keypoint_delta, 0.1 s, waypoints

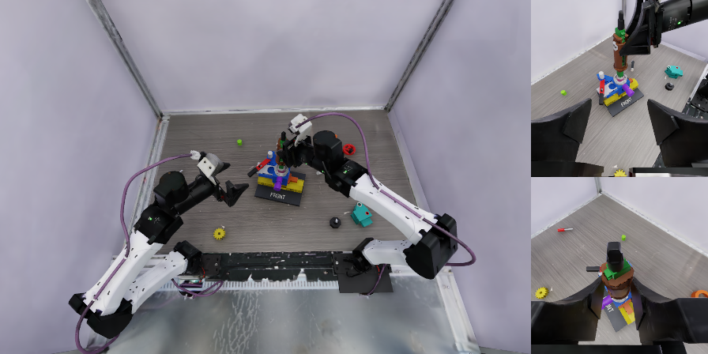R 41 673 480, -67 27 69, 72 0 69, 40. L -109 638 363, 75 13 65, 66 0 -76, 89. Camera 956, -3 87 49, 100 3 0

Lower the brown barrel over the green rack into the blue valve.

R498521500529495529472495474 L500501500503500497497500503
